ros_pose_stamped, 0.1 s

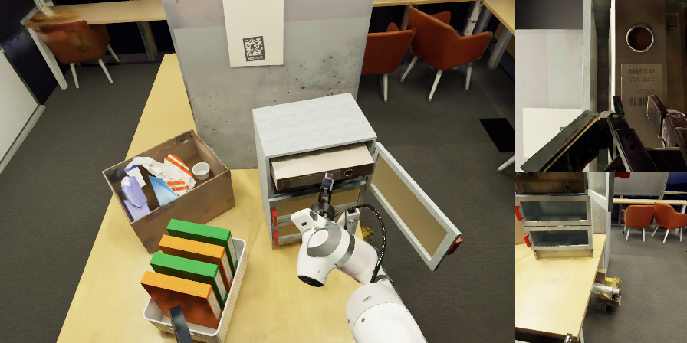R 728 96 540, 98 -20 2, 2 -1 -100, 30. Camera 5 207 1389, 66 10 -74, 7 -99 -7
pose: {position: {x: 0.7276, y: 0.0964, z: 0.5401}, orientation: {x: -0.446, y: 0.539, z: -0.554, w: 0.451}}
gripper: {position: 0.0298}

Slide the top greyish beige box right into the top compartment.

pose: {position: {x: 0.7605, y: 0.1015, z: 0.5294}, orientation: {x: -0.454, y: 0.541, z: -0.545, w: 0.452}}
gripper: {position: 0.0183}
